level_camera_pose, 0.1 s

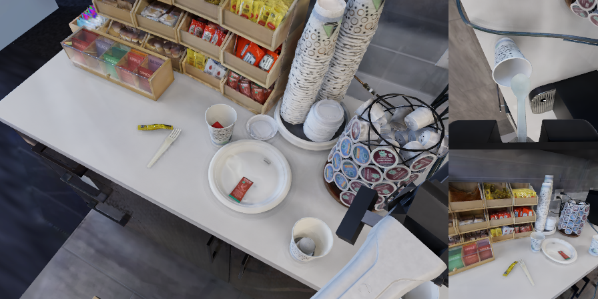R 351 513 91, 48 88 -5, 55 -25 80, 9. Camera 769, 0 85 53, 100 0 0
R588628273548588495555475580009

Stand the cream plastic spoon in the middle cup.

R590628269548587490553480582003
